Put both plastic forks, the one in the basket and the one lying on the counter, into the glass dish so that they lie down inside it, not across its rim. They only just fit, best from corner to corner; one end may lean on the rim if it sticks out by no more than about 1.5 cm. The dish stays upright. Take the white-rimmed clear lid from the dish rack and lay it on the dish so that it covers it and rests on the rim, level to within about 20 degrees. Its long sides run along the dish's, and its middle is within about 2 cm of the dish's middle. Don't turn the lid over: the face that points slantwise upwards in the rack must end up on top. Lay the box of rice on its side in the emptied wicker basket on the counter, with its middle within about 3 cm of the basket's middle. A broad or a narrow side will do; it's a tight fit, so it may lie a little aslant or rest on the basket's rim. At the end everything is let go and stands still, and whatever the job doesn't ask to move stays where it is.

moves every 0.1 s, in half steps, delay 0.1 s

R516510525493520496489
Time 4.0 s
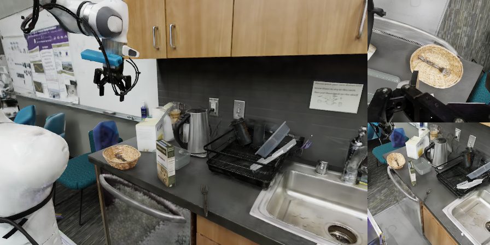C517 R427541451481598506406480528089e412462331

R531522553486538490489
R546540586478564481472
R555556614474582476481
R548570622474594476468
R540578622476600476477
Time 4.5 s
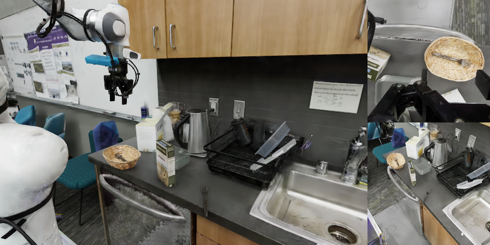C517 R432547460491600501419492558063e415462342

R523588609482602476476
R511590597486604475485
R494596579491604474493
R480598569493604475500
R466604559497604474500
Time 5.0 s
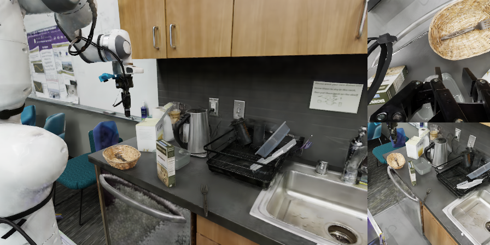C517 R435565475503600491471510595035e422467366

R458608552500604473500
R454614545500604471500
R453618541503604470500
R452618538504600470500
R452618536506598471500
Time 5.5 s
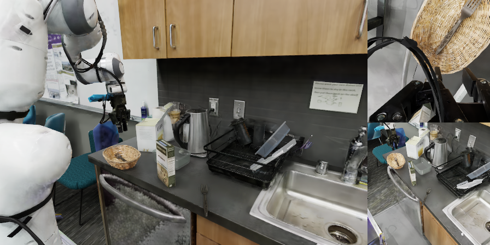C517 R425586481511598484538511592035e422475381

R462594531505580474500
R473572528506562479500
R489540524504538485500
R500516521505520491500
R508500517504510493500
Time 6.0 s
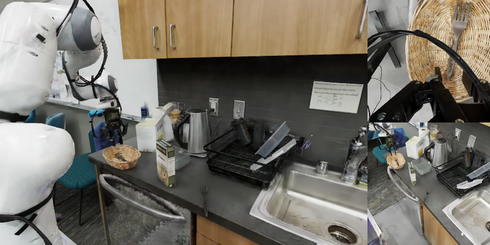C517 R418602484515597480573503568035e419482392

R509496513504506495500
R507496510502504494500
R504498507
R503500505
hold
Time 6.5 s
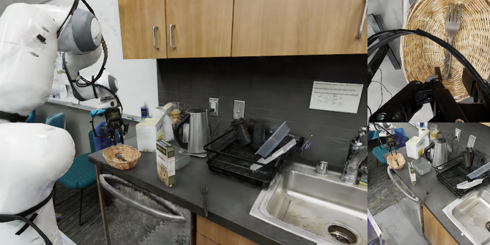C517 R418602486517597481575500566035e418483392

hold
hold
hold
hold
R501498496
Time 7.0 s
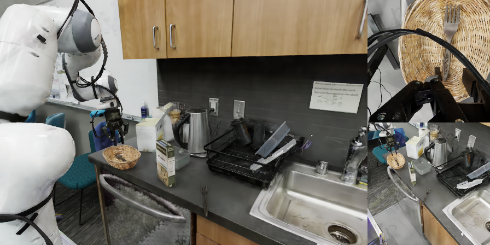C517 R419602486517597481576499566035e418484393

R499498496
R499498498
hold
hold
hold
hold
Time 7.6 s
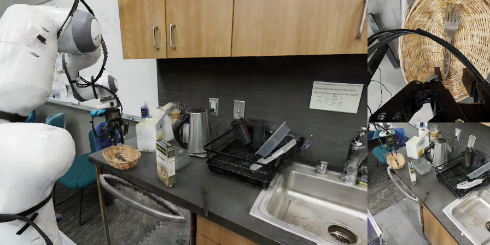C517 R419602486518596480576500566035e418484393

R501530502
R504560507499498502500
R505596512
R505620518
R505612520
R503592520e483542537
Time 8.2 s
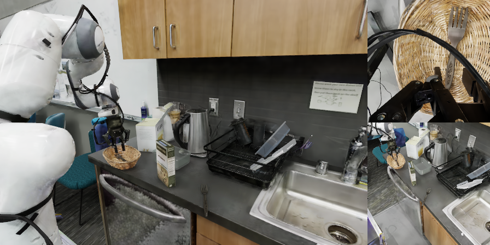C517 R419614485517596478575502566035e418488397

R501554519506498500500e484524520
R497522518508498500500
R491504516507500504466
R494496513507500504466
R497498510505502504468
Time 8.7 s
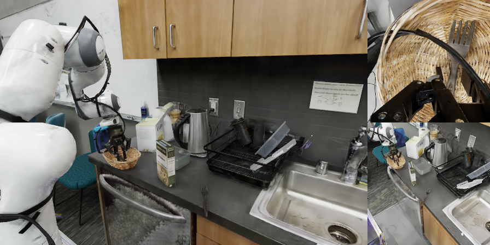C517 R420623487519596479574500567028e417493402

R496500507505502504478
R495500503503502505487
R494500500503500505488
R496500499501500502488
R497500497501498502488
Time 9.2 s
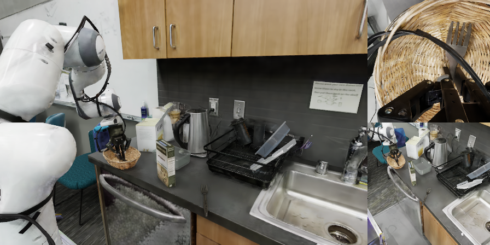C517 R420623488518596480575499566013e417493402

R498500493
R498500493
R500500492
R500500492
R500472494
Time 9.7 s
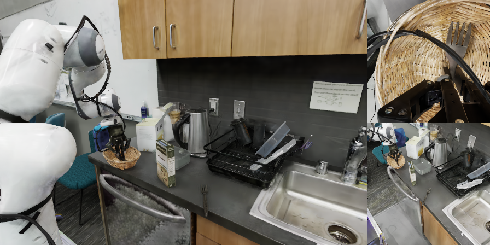C517 R419623488517597481575500567013e417492401

R502442494
R522404496497494497490
R546374492495488494490
R593384489490476491490
R633408486489466487490e518464466
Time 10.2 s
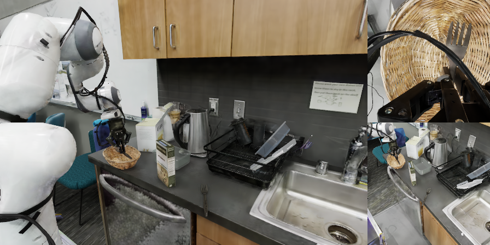C517 R422612489518597483571499570013e417488398

R667442486486456483490e527478479
R680468483484452483490
R680484483482448484490
R676492490482444484490
R670500497482440482490
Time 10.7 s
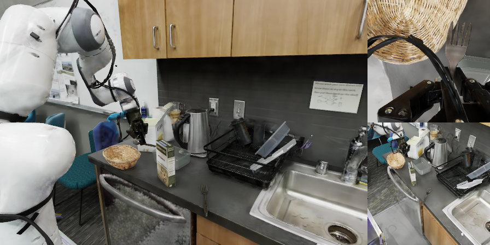C517 R451602487530594482549501587013e422484393

R666506502480438482490
R636512504480448482490
R610516509482456484490
R567514513487472488490
R539510517492484491490
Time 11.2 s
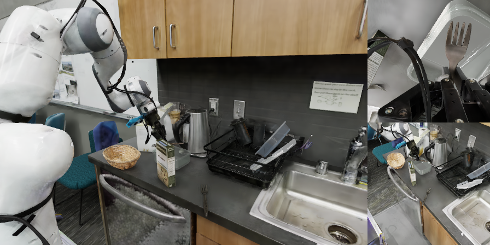C517 R477603484543589484519509598013e427485393

R522504519498490493490
R517500521500494494490
R517498520500496494490
R518500518500496494490
R516500517
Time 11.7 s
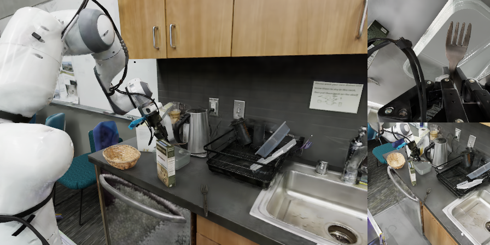C517 R480604485545588484514510598013e428486394

R511502513
R505504510
R503502505
hold
hold
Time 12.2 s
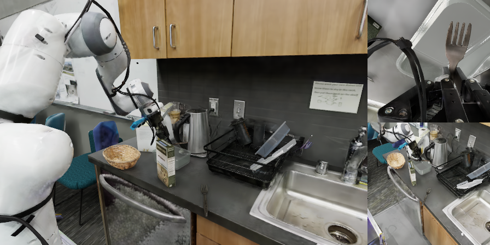C517 R481604487547587485513510599013e429487395

R499498496
R497498495
R498498493
R498498493
R500498494
R499498496
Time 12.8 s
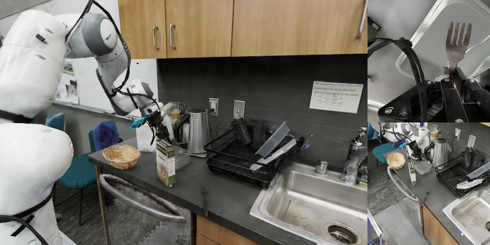C517 R481604487547587485513510599013e429487396

R499498496
R499498498
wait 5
R503518497
R506538493
R502560494
R496576499500502500490
R494582505504500509490
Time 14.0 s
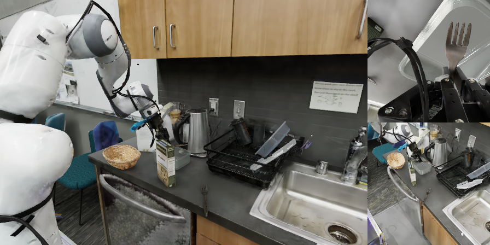C517 R481608485547587483515511598013e429488396

R495580511505500518490
R498566514507498527490
R501554513508500536490
R502536515508498531490
R501522517507498521490
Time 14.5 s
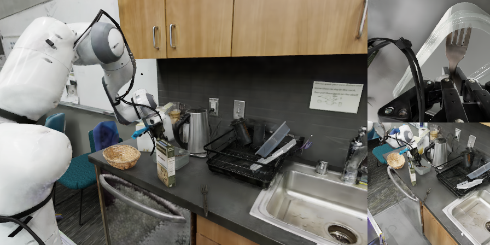C517 R481619484538591483515512598013e432492399

R499516516504496514515
R495512517504496509515
R493512517504496507515
R495512517504498507507
R495488517505498506500
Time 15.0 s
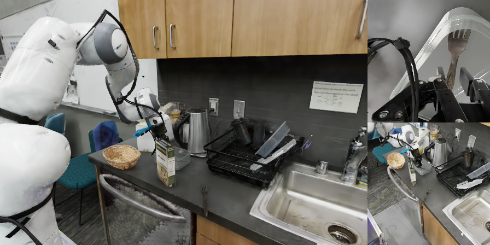C517 R480619484533593485513511598028e435492398

R494462515
R483432510499500502500
R472406502498502499500
R439402466486518490525
R411408433478534481525
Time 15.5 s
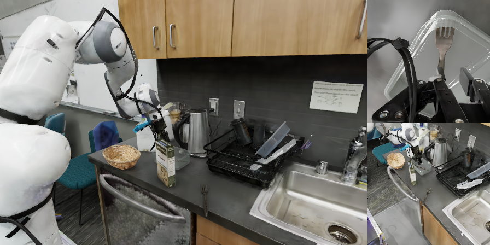C517 R478613488532594486513510599029e434491397

R411404404477556471540
R423400390481572465531
R464384386488580461523
R501370388495584459514
R524366397499582460506
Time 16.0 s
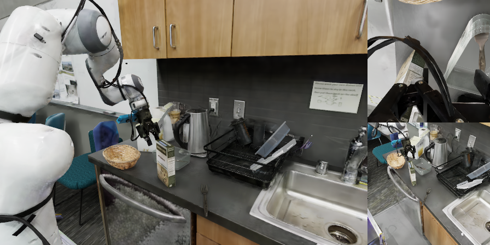C517 R465597474537585463549516586068e425484393

R530366403501578461500
R525388422501564467500
R516412438502550471500
R503444459501532482500
R496466472499520487500
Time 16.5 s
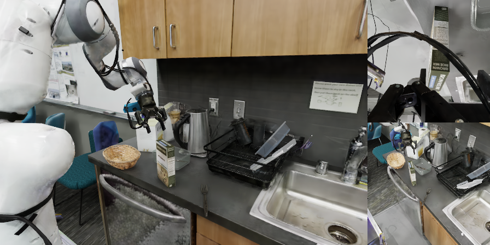C517 R470577460535578448580504560071e424479387

R493480481498512491500
R492484483498508493500
R494484486500508494500
R496484486500508494500
R497486489499506496500
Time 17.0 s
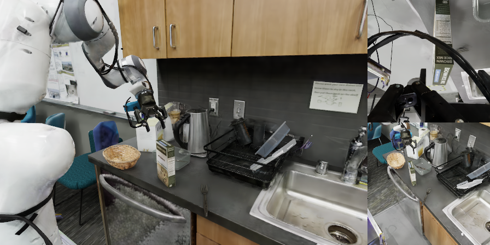C517 R470575458534577447583501555071e423479387

R496488493
R497492495
R499496498
hold
hold
